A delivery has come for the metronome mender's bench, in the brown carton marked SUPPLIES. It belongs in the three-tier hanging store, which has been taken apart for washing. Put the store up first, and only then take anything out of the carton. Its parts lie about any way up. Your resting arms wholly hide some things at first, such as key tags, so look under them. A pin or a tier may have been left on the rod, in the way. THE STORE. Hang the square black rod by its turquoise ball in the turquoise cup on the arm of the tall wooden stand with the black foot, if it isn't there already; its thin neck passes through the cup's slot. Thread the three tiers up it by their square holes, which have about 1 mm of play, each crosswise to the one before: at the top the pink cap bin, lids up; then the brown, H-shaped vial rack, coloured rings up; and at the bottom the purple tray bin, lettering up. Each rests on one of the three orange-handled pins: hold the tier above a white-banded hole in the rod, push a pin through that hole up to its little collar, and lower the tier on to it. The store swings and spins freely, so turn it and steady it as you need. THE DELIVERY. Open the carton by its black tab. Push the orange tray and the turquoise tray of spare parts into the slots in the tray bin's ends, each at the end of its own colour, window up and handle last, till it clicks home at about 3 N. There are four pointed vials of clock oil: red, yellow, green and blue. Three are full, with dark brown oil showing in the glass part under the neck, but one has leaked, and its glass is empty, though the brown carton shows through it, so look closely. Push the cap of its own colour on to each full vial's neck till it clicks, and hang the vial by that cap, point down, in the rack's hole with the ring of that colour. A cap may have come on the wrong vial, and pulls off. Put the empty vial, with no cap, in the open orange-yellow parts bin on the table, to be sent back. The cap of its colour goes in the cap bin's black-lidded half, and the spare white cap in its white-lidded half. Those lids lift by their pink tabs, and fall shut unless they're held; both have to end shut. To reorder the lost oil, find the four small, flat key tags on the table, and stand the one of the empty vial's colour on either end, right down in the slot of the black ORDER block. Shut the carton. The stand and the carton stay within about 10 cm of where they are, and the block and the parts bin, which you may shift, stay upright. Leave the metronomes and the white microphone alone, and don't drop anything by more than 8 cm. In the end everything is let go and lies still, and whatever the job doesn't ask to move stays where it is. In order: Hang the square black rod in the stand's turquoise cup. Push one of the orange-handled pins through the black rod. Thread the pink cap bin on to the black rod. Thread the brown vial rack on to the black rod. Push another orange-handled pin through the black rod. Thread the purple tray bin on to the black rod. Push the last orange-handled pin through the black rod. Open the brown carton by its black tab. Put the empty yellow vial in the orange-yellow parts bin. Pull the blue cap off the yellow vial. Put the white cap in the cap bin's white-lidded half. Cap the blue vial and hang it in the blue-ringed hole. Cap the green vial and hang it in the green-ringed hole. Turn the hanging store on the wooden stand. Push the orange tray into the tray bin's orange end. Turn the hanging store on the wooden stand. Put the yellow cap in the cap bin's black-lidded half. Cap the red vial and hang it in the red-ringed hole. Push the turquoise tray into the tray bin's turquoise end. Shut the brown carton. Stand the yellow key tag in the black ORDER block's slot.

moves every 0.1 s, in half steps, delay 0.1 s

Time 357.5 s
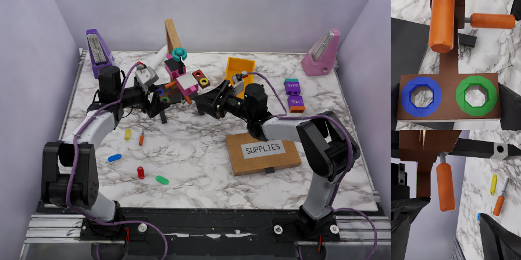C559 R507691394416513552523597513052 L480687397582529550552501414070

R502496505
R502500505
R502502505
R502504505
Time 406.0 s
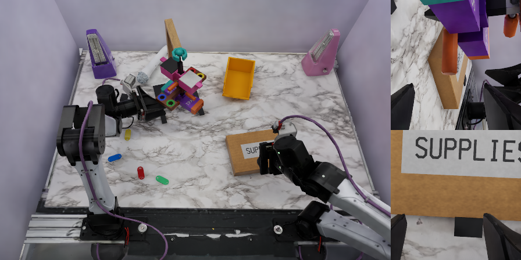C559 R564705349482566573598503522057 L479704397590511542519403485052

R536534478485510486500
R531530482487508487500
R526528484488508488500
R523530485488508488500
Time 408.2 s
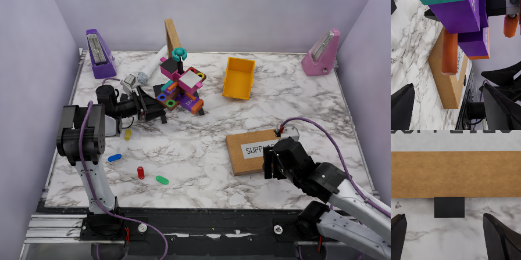C559 R569709346489572569599498517057 L479704397590511542519403485052

R504546500502502501489
R505554503502504501492
R501544507505502503500
R492522516510504507500
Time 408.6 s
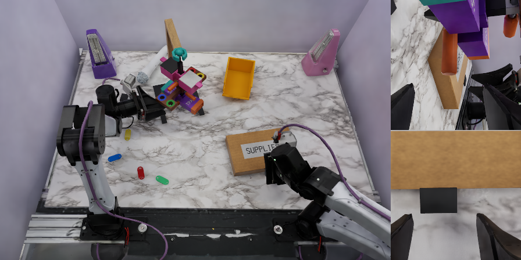C559 R572718343493575566599495516047 L479703397590511542519403485052

R491516518510502507500
R492510516510502507500
R492506516508502506500
R491506513508502506500
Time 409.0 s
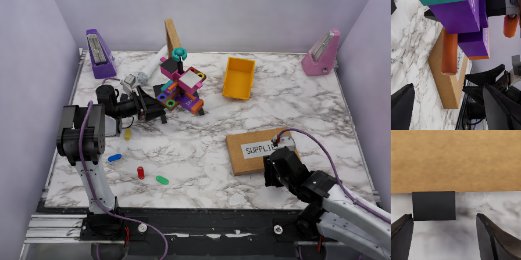C559 R572723344493574567599496515047 L479703397590511542519403485052

R487506513508500506500
R485508513508498506500
R484508510506498505500
R486502511506498505500
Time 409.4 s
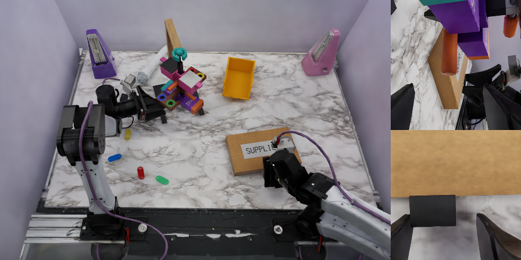C559 R572726344492573567599497515047 L479703397590511542519403485052

R488494512506500505500
R488490512506500505500
R488490510506500505500
R488490510506500505500
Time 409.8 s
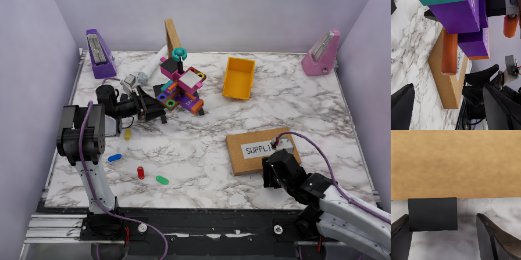C559 R572727344492574567599496515047 L479703397590511542519403485052

R489490508506500505500
R492492507504500504500
R493494505
R496496503
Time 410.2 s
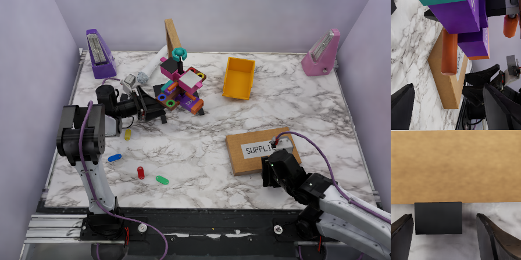C559 R571726345491572568599498516047 L479703397590511542519403485052

hold
hold
hold
R502498501500502500479
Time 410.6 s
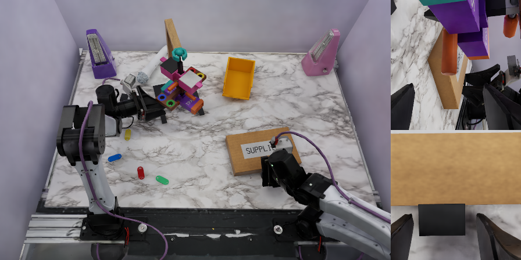C559 R570726345490572569599498516047 L479703397590511542519403485052

R502498501500500500479
R502500501500500500485
hold
hold
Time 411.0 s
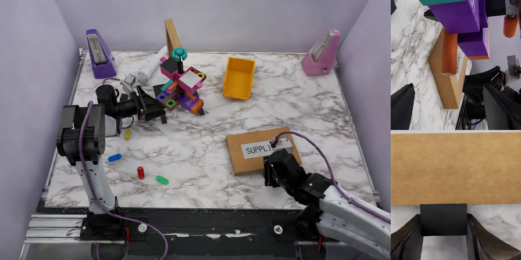C559 R570726345490572569599498516030 L479703397590511542519403485052

hold
R502500501501500498507
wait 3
R499466502496498498500
R495434502492494498500
R494408508490494497500
R491398513489494499500
R493408519489494499500
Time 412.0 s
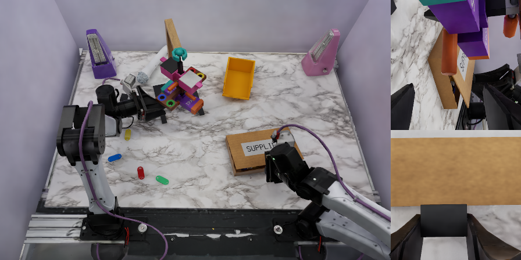C559 R570717346490573568599498516030 L479703397590511542519403485052

R492416521487494498500
R491422527486492497500
R490422533487494498500
R489426539487492498500
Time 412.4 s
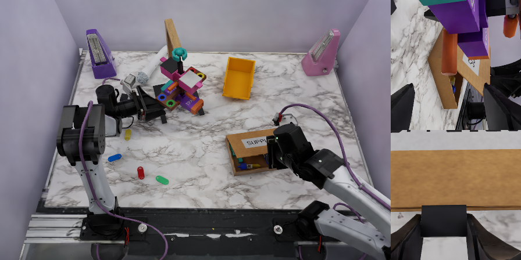C559 R569704352491576565599498516030 L479703397590511542519403485052

R489430544487492498500
R487434549487492498500
R486436555489494499500
R485442562489494499500
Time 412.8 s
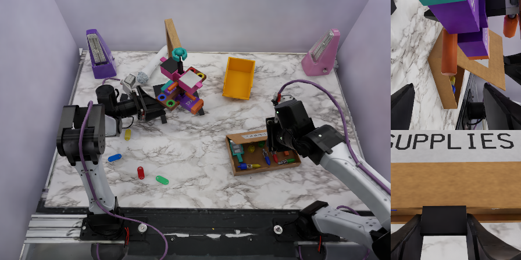C559 R567695360491579560599498516030 L479703397590511542519403485052

R485446566491494500500
R484452572491494500500
R482458576493494501500
R482464581493494501500
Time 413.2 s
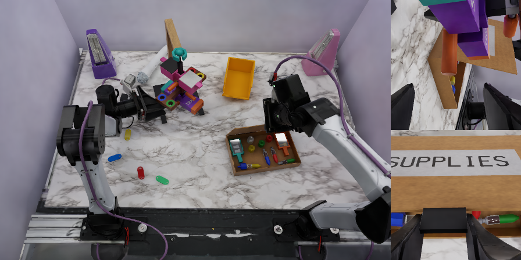C559 R565689371492583556599498516030 L479703397590511542519403485052

R481470582493494501500
R484478577495494502500
R484484572495494502500
R487488563496494503500
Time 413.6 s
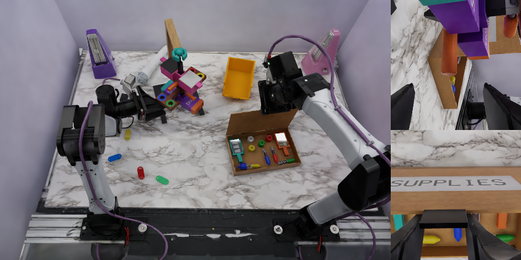C559 R563686384493585552599498517030 L479703397590511542519403485052

R487490558496494503500
R492496543499498502500
R497500528502500501500
R499498515
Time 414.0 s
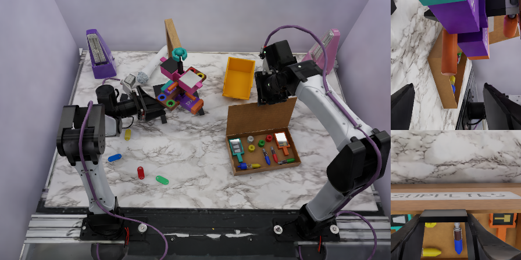C559 R562687391493587549599499517030 L479703397590511542519403485052

R500498513
R500498513504500500521
R500498513504500500521
R500498513502500501516
